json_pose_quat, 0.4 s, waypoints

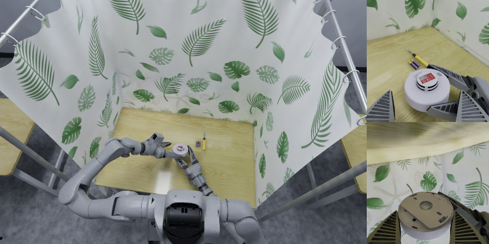R 400 27 144, 84 53 14, -55 81 21, 98. L 395 65 157, 28 -70 -66, -77 -57 28, 118. Camera -173 9 1381, 53 1 -85, 4 -100 1
{"right": {"position": [0.400, 0.027, 0.144], "rotation": [0.697, -0.113, 0.647, 0.287], "gripper": 0.098}, "left": {"position": [0.395, 0.065, 0.157], "rotation": [0.290, 0.837, -0.361, 0.292], "gripper": 0.118}}

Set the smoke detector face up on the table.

{"right": {"position": [0.400, 0.028, 0.144], "rotation": [0.697, -0.114, 0.647, 0.287], "gripper": 0.068}, "left": {"position": [0.406, 0.043, 0.142], "rotation": [0.291, 0.835, -0.361, 0.296], "gripper": 0.120}}
